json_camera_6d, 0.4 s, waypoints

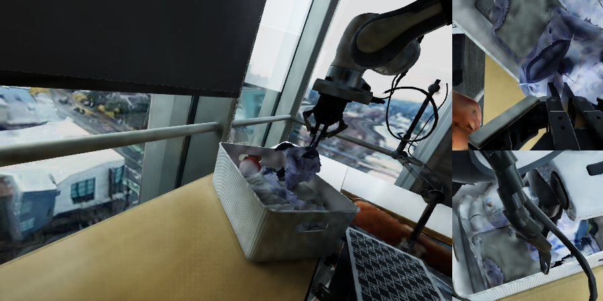R 271 -24 671, -25 90 35, -87 -37 32, 9. Camera 408, 25 -90 -35
{"arm": {"position": [0.271, -0.024, 0.671], "rotation": [-0.420, 0.224, -0.879, -0.872, -0.370, 0.322], "gripper": 0.009}}

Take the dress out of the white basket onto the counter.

{"arm": {"position": [0.370, -0.097, 0.712], "rotation": [-0.176, 0.311, -0.934, -0.951, -0.299, 0.080], "gripper": 0.000}}
